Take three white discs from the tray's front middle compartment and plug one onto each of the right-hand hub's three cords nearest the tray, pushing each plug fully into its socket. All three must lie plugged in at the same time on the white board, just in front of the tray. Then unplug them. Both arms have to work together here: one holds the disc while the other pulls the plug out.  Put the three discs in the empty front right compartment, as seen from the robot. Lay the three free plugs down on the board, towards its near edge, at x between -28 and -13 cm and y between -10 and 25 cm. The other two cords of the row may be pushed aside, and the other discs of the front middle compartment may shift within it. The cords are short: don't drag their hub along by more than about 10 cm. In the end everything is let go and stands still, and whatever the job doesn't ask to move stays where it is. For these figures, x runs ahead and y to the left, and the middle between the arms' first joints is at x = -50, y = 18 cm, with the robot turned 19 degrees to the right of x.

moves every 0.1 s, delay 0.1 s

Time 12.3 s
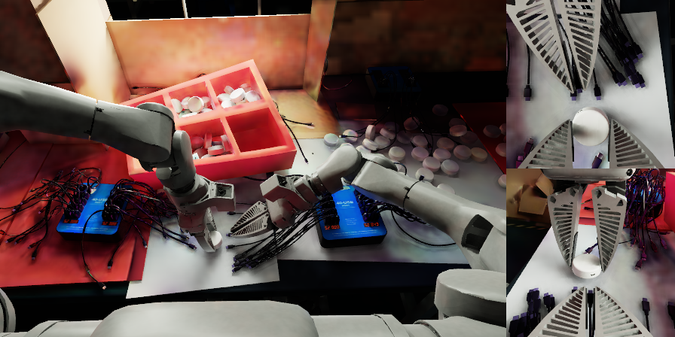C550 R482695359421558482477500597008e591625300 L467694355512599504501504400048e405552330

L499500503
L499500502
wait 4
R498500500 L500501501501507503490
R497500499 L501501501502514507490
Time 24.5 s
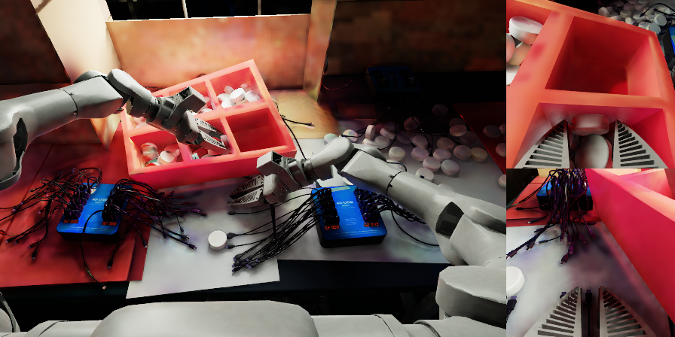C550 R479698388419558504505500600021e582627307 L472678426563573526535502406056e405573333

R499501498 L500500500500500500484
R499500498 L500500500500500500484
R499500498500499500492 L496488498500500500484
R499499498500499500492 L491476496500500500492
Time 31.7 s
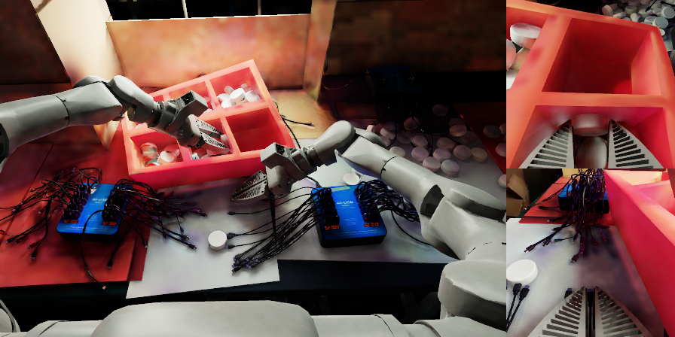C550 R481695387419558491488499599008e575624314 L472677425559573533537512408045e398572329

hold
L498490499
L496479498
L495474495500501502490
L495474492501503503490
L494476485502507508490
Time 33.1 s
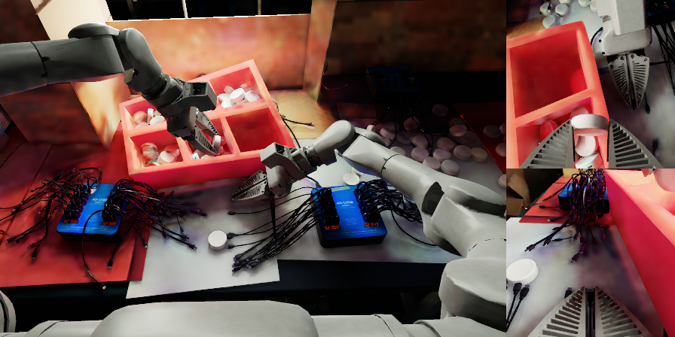C550 R481695387419558491488499599008e576623315 L469658404536591522496525403045e394549323

L497499469503513515490
L496502472503513515490
L496504474503513515490e512490503
Re504495502 L496508477503513516490e516493506
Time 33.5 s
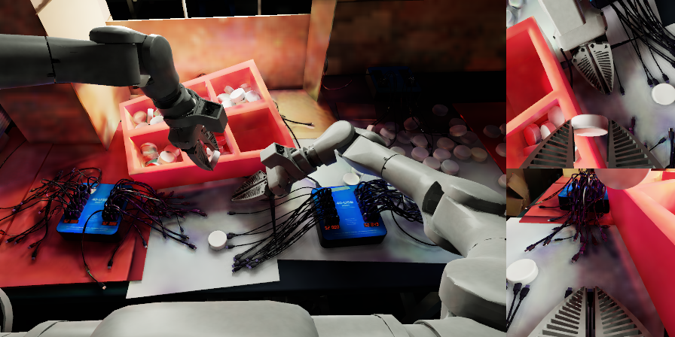C550 R481695387419558491488499599008e577623315 L468658392520596520472525407045e398542323

Re504495502 L497512478502513515490
R501497504 L496517480502513515490
R499499500 L496519484503513515490
R499502497 L496524488503513516490
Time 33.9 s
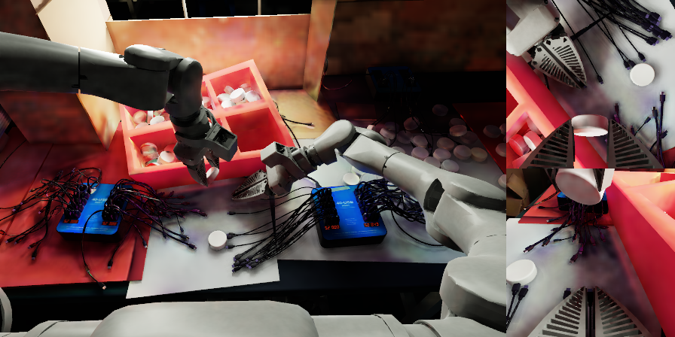C550 R482695387419558491488499599008e577622315 L467664384503598521451520415045e407540326

R500501498 L495528491503513516490
L496530492503513515490
L496532493502513515490
L496532495502512513490
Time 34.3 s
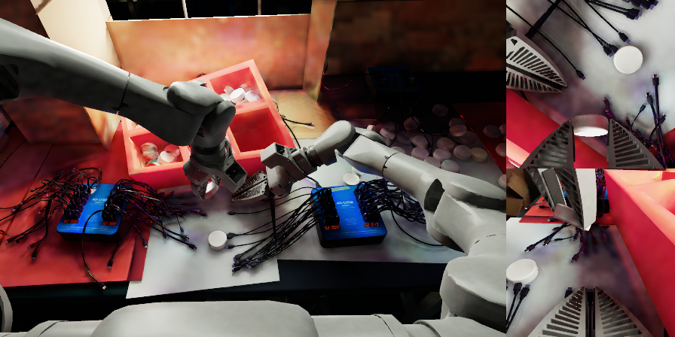C550 R482695387419558491488499599008e577622315 L466675380487596526433510426045e421542331

L497528497502509511490
L499518498501505507490
L500515500501502503490
Re503495502 L498515501
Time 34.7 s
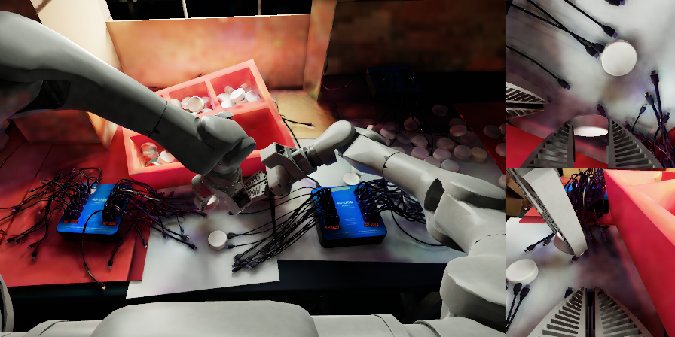C550 R482695387419558491488499599008e577621315 L466685378478593529425503434045e432547335

Re503495502 L498514501
R500497504 L499511502e498512503
L499509503e498510503
R500503498 L499508500
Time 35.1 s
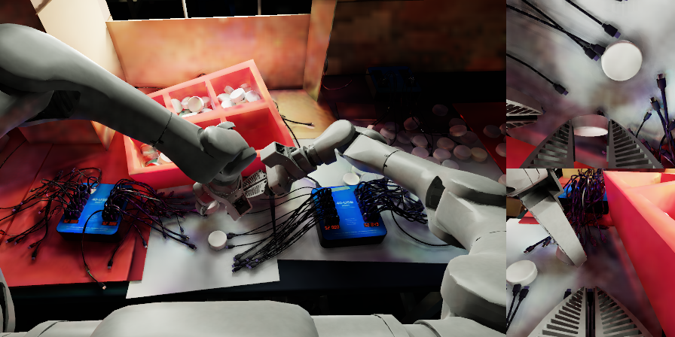C550 R481694387419558491488499599008e578620316 L466690378478593529425502434045e433551336

R500502498 L499505502
L500505503
L500505503
L499504502
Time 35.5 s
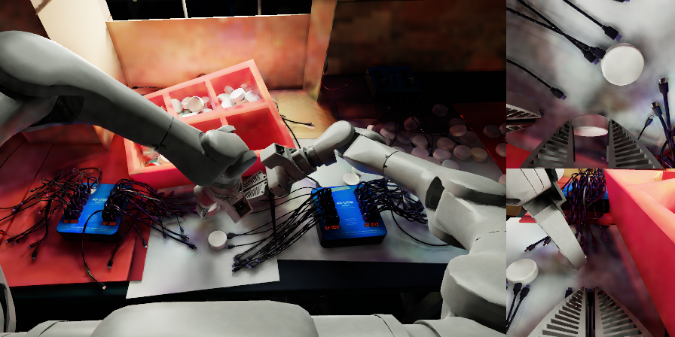C550 R481695387419558491488499599008e578620316 L466692378478593529425502434044e433553336

L498503503
L499504503
L499503503501501500526
L499501503501501500526
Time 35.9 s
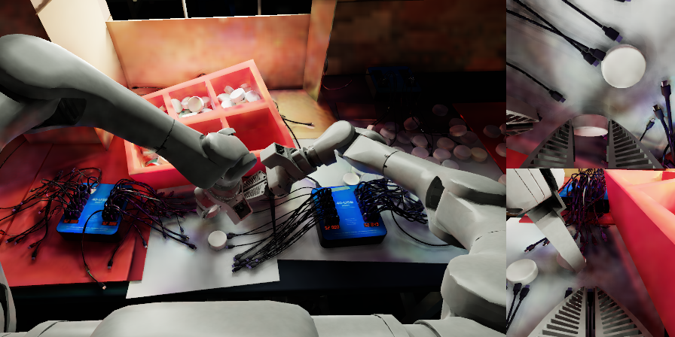C550 R481695387419558491488499599008e578620316 L466693378478593529425502434048e434554336

L499500502501500500517
hold
L499500502
hold
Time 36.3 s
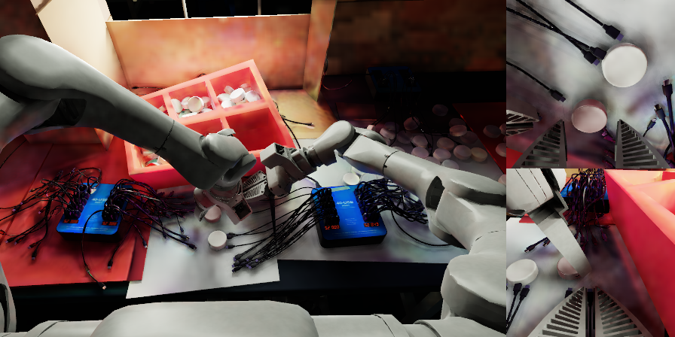C550 R481695387419558491488499599008e578620316 L466693379478593529425503434067e433554337

hold
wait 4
L500500500497494496506
L501499499494488491506
L501498499493484488500
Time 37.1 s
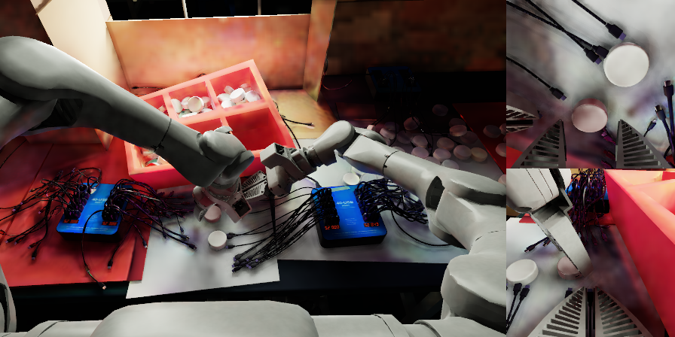C550 R481695387419558491488499599008e578620316 L465693379480594526428504430070e431555336

L500499499493484488500
L500499499492484489500
L500499499492484489500
L500499498493485489500
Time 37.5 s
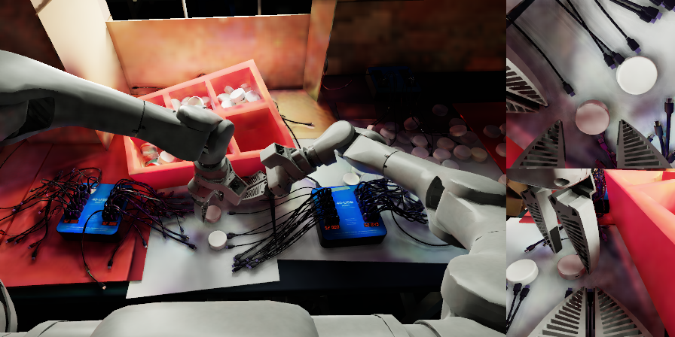C550 R481695387419558491488499599008e578620316 L465693379491599514447507416071e419557335

L500499497493485488500
L501499498493484488500
L501499499492484488500
L501500500494483490500
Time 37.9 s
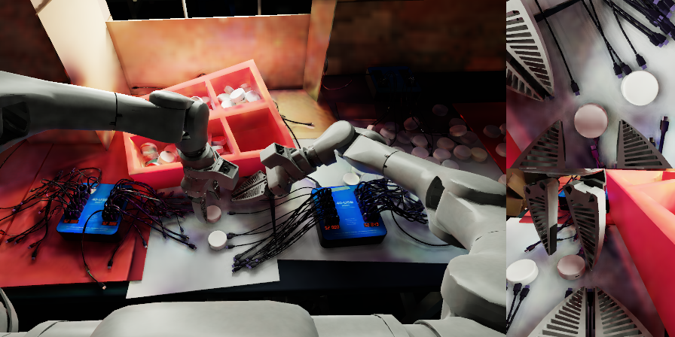C550 R481695387419558491488499599008e578620316 L465692378506600504467506406071e409560333

L500499500496482493500
L500500499498481496500
Re502495502 L500500499500480498500e487514496
Re503495502 L500500497500480499500e488516496
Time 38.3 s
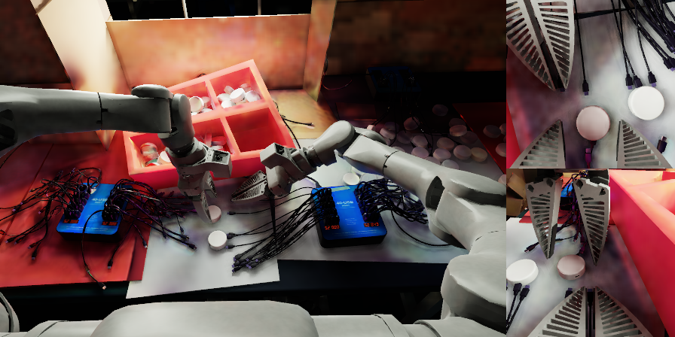C550 R481696386419558491488500599008e578620316 L465692379514599503493504400071e403564331

R501497504 L499503493498480499500
L499503494499480498500
R501502499 L500503495499480498500
L498505494498481499500
